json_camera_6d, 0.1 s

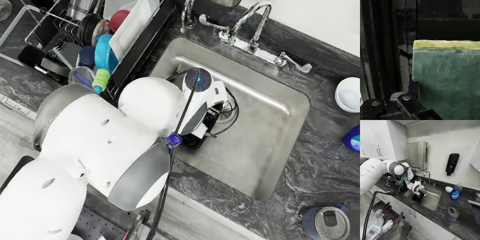R 63 -32 1107, 5 21 98, -84 -51 16, 66. Camera 943, 0 -30 -95
{"arm": {"position": [0.063, -0.032, 1.107], "rotation": [-0.534, 0.832, -0.151, -0.844, -0.513, 0.156], "gripper": 0.066}}

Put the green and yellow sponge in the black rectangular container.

{"arm": {"position": [0.067, -0.032, 1.128], "rotation": [-0.513, 0.846, -0.147, -0.856, -0.491, 0.161], "gripper": 0.027}}
